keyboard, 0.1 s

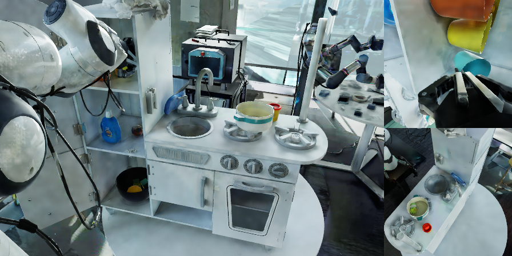R -176 275 901, 34 59 73, 14 -80 58, 5. Camera 486, 0 49 87, 100 0 0

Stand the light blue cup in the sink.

> a6 r3 s14 x5
